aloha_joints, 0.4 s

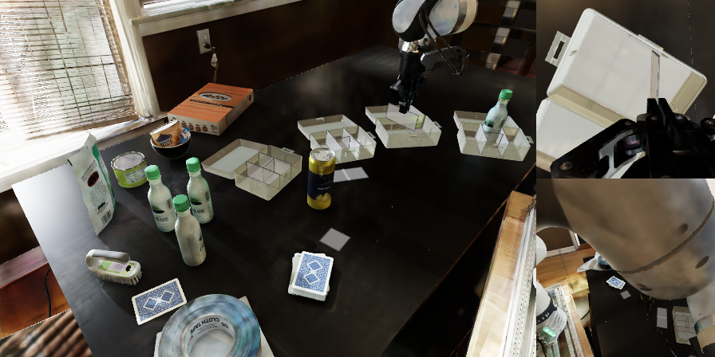R joints -60 37 13 -107 -15 141 -15, 426 -460 108, -3 1 -100, 36 93 -1, 5. Camera 195 495 546, 49 -63 -60, -80 -60 -3
[-1.042, 0.650, 0.233, -1.870, -0.255, 2.462, -0.270, 0.06]

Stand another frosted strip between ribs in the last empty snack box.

[-1.016, 0.675, 0.209, -1.851, -0.283, 2.475, -0.242, 0.00]
